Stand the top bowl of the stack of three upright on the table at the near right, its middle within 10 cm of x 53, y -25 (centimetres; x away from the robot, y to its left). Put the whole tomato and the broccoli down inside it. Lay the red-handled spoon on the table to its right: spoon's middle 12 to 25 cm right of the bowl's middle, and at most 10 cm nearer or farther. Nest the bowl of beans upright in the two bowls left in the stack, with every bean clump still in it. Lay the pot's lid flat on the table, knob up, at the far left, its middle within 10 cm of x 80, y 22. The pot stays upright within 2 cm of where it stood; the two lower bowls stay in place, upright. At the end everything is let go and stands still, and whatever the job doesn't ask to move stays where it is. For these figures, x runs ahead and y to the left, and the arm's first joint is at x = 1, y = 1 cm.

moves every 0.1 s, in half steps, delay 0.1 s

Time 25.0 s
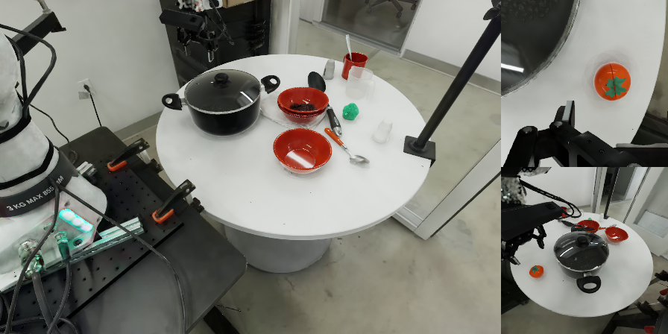C549 R447616476494600502408493539088e426484380

R508532515495500487500
R521518508497502490500
R526504505497502490500
R522496502497502490500
R518494502497502490500
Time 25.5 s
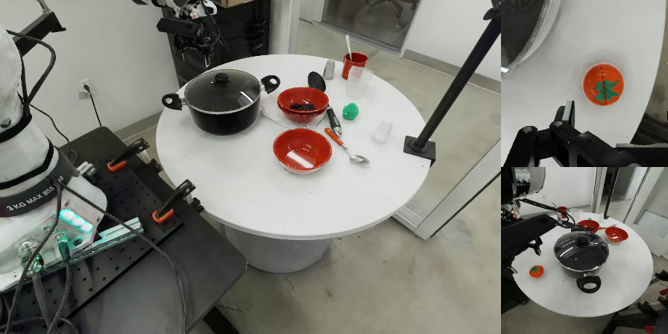C549 R445622479496600501407496537088e424489384

R514496499497502492500
R510498497497502494500
R506498497
R502500496
hold
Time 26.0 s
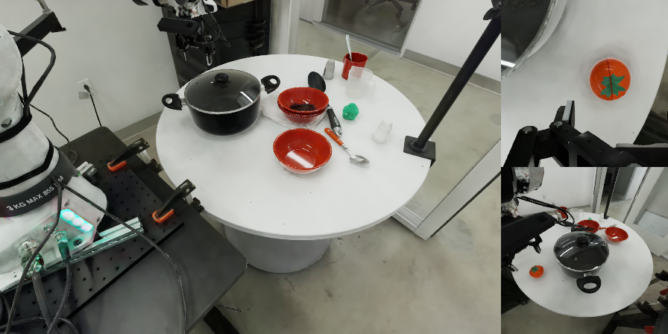C549 R447621479500600501407499538088e424489384

hold
hold
hold
hold
R500518502
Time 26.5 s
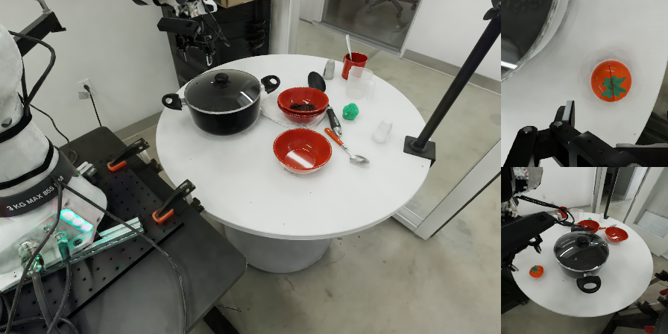C549 R447621479500600499408500538088e424489385

R500536504
R499568506
R499596510
R499600512
R500594516
